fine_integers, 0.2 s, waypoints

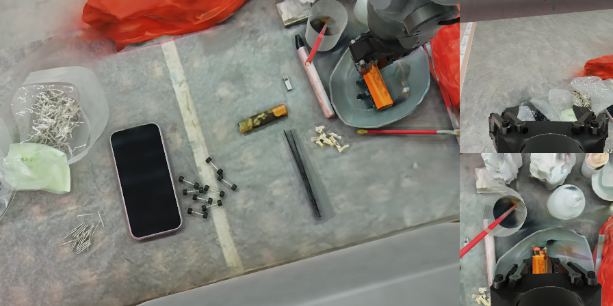R 381 -310 18, -3 -1 -100, 10 -100 0, 26. L 291 331 220, 77 -21 -60, -25 -97 2, 89. Camera 110 -20 1092, 19 -5 -98, -26 -97 0
38128,-30975,1834,31327,1506,-494,2650,29127,33106,22010,26731,-3244,13393,8940

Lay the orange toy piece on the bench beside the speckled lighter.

38255,-30798,2509,31355,1555,-410,0,29127,33106,22010,26731,-3244,13393,8940
